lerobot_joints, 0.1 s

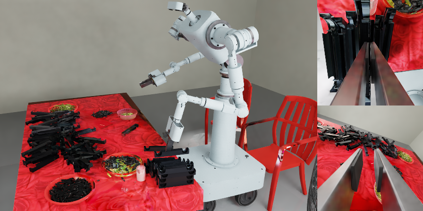R joints 84 -71 -79 -120 11 1 -7, 283 -418 336, 94 0 -35, 10 -95 29, 18. L joints -119 -94 113 -120 13 90 -11, 369 326 169, 25 -3 -97, -13 -99 0, 2. Camera 927 1671 964, -33 -88 -34, -94 35 0
{"right_j1.pos": 84.5, "right_j2.pos": -70.8, "right_j3.pos": -78.7, "right_j4.pos": -120.1, "right_j5.pos": 11.4, "right_j6.pos": 1.1, "right_j7.pos": -7.2, "right_grip.pos": 20, "left_j1.pos": -118.6, "left_j2.pos": -93.5, "left_j3.pos": 112.9, "left_j4.pos": -119.8, "left_j5.pos": 12.9, "left_j6.pos": 90.5, "left_j7.pos": -11.0, "left_grip.pos": 2}

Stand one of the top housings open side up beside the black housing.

{"right_j1.pos": 84.5, "right_j2.pos": -70.8, "right_j3.pos": -78.7, "right_j4.pos": -120.1, "right_j5.pos": 11.4, "right_j6.pos": 1.1, "right_j7.pos": -7.2, "right_grip.pos": 19, "left_j1.pos": -118.6, "left_j2.pos": -93.3, "left_j3.pos": 112.9, "left_j4.pos": -120.1, "left_j5.pos": 12.5, "left_j6.pos": 90.4, "left_j7.pos": -10.7, "left_grip.pos": 0}
